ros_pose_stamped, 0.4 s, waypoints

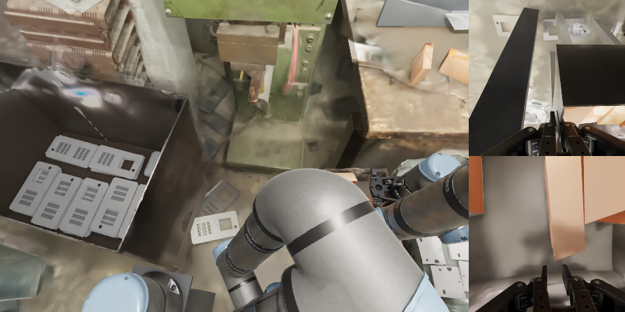R 397 -308 -132, 1 5 -100, 99 11 2, 25. L 94 -191 -98, 11 -64 -76, 99 17 0, 6. Camera 60 57 762, 45 14 -88, 18 -98 -7
right_pose: {position: {x: 0.3970, y: -0.3085, z: -0.1323}, orientation: {x: -0.667, y: -0.744, z: -0.022, w: 0.012}}
right_gripper: {position: 0.0246}
left_pose: {position: {x: 0.0943, y: -0.1909, z: -0.0982}, orientation: {x: 0.606, y: 0.717, z: -0.223, w: 0.262}}
left_gripper: {position: 0.0057}

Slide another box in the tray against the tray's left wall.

right_pose: {position: {x: 0.3891, y: -0.2890, z: -0.1292}, orientation: {x: -0.704, y: -0.709, z: -0.020, w: 0.015}}
right_gripper: {position: 0.0008}
left_pose: {position: {x: 0.0936, y: -0.1909, z: -0.0981}, orientation: {x: 0.607, y: 0.717, z: -0.222, w: 0.261}}
left_gripper: {position: 0.0000}
